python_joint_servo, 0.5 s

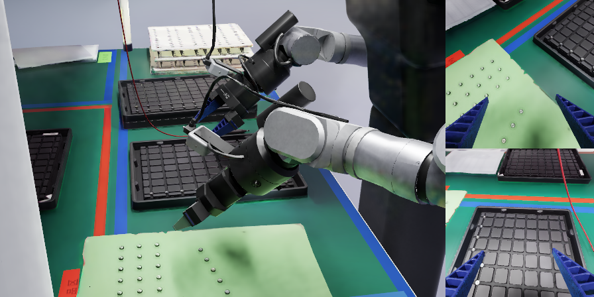R joints 24 -11 7 -135 -12 48 -92, 342 -224 100, 81 11 -58, 12 -99 -2, 103. L joints -23 50 -47 -117 21 44 62, 387 74 78, 56 -48 -68, -65 -76 -1, 103. Camera 467 914 616, -14 -89 -44, -99 15 0
right.servo_j([0.422, -0.192, 0.114, -2.350, -0.213, 0.842, -1.614])
right.gripper.move(0.103)
left.servo_j([-0.403, 0.870, -0.825, -2.049, 0.370, 0.767, 1.086])
left.gripper.move(0.103)

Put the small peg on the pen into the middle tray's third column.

left.servo_j([-0.425, 0.916, -0.887, -2.021, 0.391, 0.727, 1.072])
